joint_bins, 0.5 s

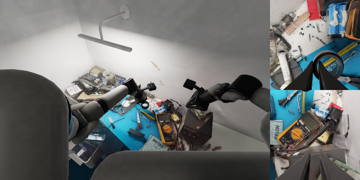R joints 6 73 3 -144 32 58 -37, 433 -204 202, 26 39 -88, 82 -57 -1, 16. L joints -25 18 -42 -87 -15 46 -49, 549 8 87, 16 -40 -90, -95 -31 -3, 10. Torso joints 720. Base. Camera 65 61 680, 70 0 -71, 1 -100 0

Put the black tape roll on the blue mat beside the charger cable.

128 128 128 128 128 128 128 47 144 179 126 75 145 131 136 0 128 128 128 128
